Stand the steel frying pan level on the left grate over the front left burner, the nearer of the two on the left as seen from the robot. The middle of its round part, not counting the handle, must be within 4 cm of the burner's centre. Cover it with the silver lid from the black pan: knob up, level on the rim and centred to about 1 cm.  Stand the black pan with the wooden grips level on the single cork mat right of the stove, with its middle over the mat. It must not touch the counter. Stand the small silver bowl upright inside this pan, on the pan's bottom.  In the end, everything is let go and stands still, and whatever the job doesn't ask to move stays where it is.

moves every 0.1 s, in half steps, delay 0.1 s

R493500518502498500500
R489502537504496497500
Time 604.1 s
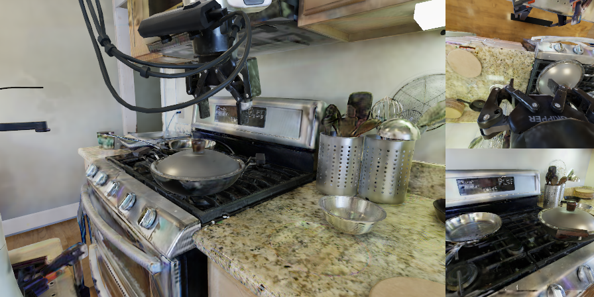C512 R501514362508598516426495567088e387429300

R474502576506490497500
R464504609509486494500
R451506642511484494500
R445508659513482493500
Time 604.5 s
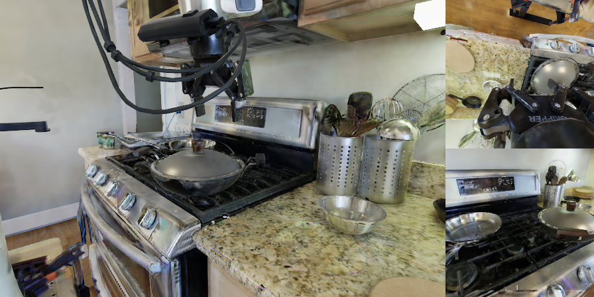C512 R498513372509598519422495563088e389429300

R440510668515480493500
R441512670515480493500
R441512670515480493500
R443512670515480493500
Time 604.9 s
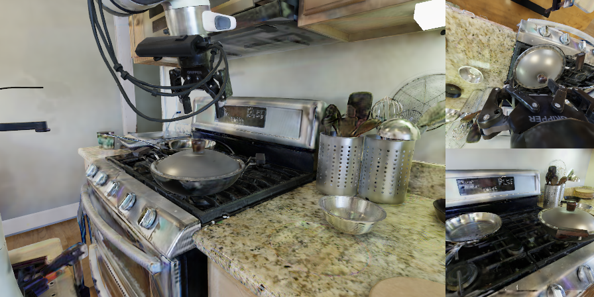C512 R489514398511596527415494553088e394427302

R445510671513480493500
R447506673513480493500
R448504677513480493500
R451506680513480493500
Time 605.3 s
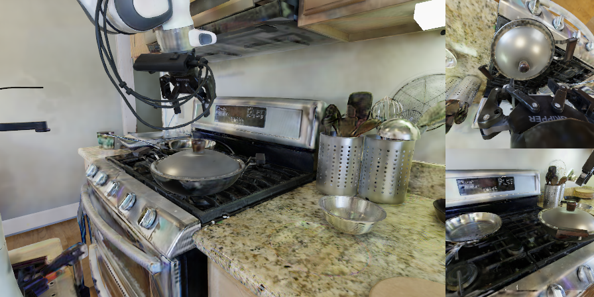C512 R479515422511593535409495542088e401425309

R451506680513480493500
R451508682513480495500
R449508685513480495500
R450508687513480495500
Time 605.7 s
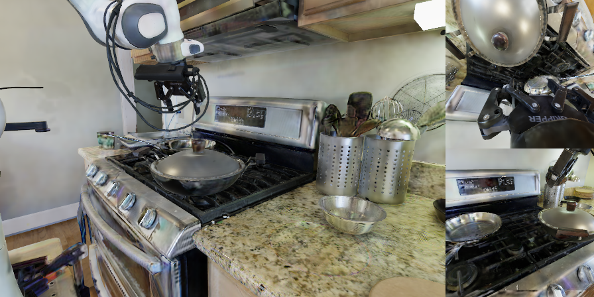C512 R470515448511590542405497531088e408423322

R450508687513478493500
R452508686513478493500
R457508671513480495500
R462508656511482496500
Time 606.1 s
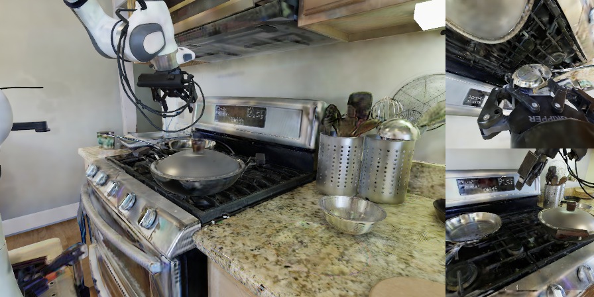C512 R461516473509586549402498520088e414424338

R476506621509486496500
R485504592507488497500
R495500558506492497500
R500498533504494497500
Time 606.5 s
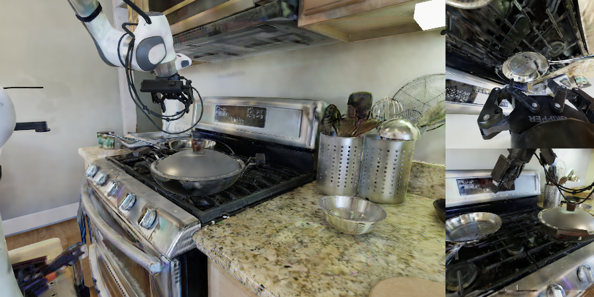C512 R456518490507584554401499514088e418427349

R501496518
R500496510
R499496506
R499498506
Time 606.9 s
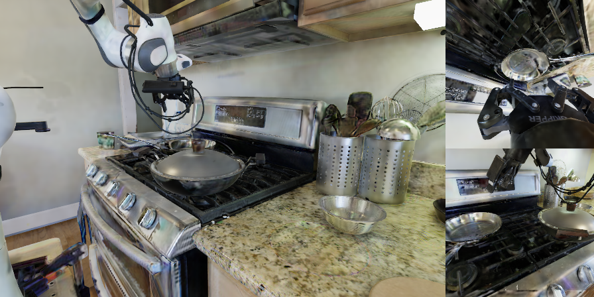C512 R456517492507584554401499513088e418428352

R499498506
R499500504
hold
hold
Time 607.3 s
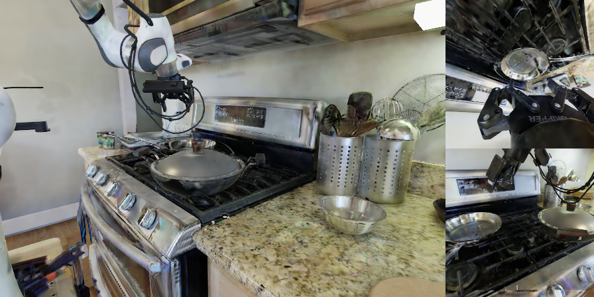C512 R456517493507584555401500512088e418428352

hold
hold
hold
R508510500501508504500
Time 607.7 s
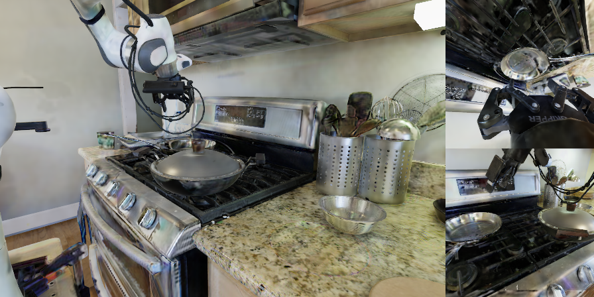C512 R456517493506583555401500512088e419428352

R514520501501514508500
R529544503501530518487
R541562502503544528487
R556582504505556536479
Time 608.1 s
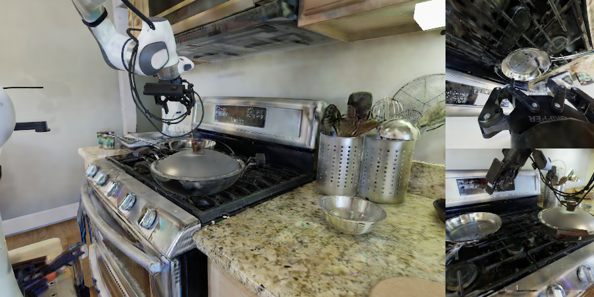C512 R458520493506583555402494519080e420429354

R564596506505564540489
R569600507506570542478
R567600512506570544488
R562596517506566542480
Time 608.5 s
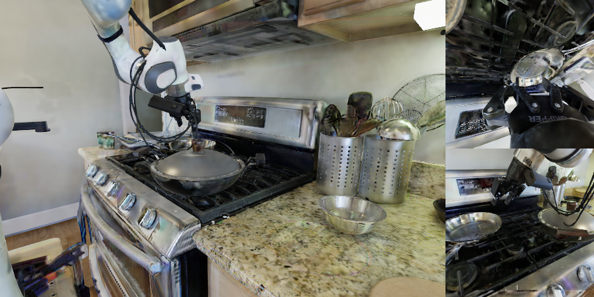C512 R467534493507583555415475547059e424433361

R559592519505562540490
R549588531504550532488
R540584539503538524500
R527574546503524516500
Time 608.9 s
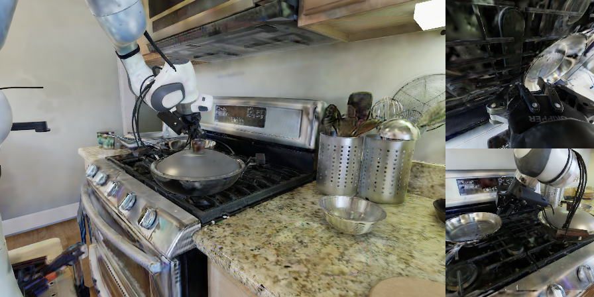C512 R475549495508583555438461568042e429440370

R517564548501516508500
R512546541503510506500
R505532536503506504500
R501516524
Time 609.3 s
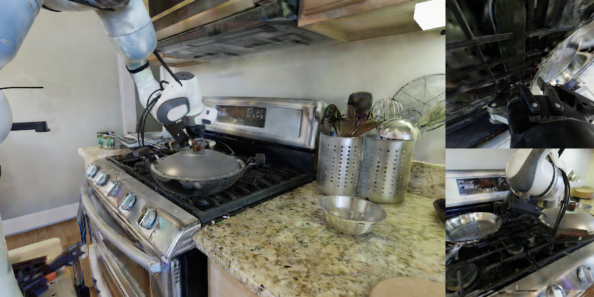C512 R478559500508583555444458572041e432447377

R499506516
R498498509
R497496505
R496496503500504502460
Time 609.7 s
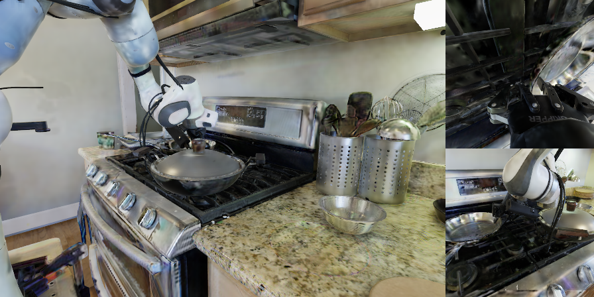C512 R479560502508583555445457572041e433449379

R496498501500504502460
R496500501500504502464
R496500501498502500474
R498500500498500500484
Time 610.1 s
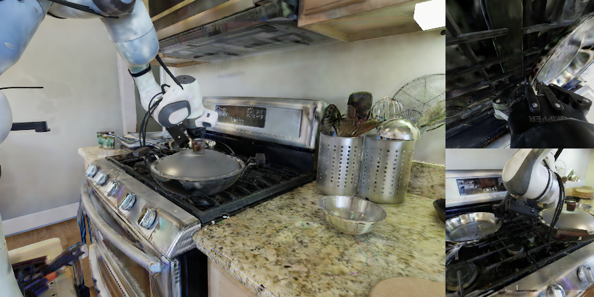C512 R478560502508583556446457572011e433450379

R500500498498500498495
hold
hold
hold
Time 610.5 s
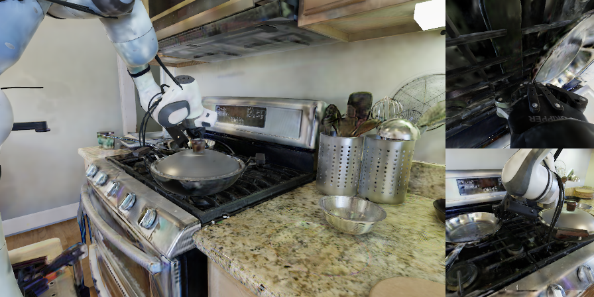C512 R478560502508583555446457573004e432450380

hold
hold
hold
hold
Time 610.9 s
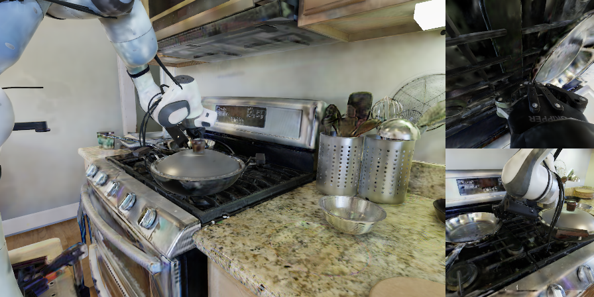C512 R478560502509583555446457573004e432450380

R500482498
R500464498
R500452498
R500438500
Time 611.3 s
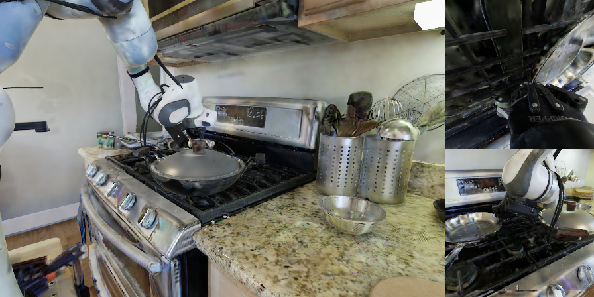C512 R478560502509584554446458573004e431449380

R498440502
R497444505
R495448507507502503497
R493450507509502502497
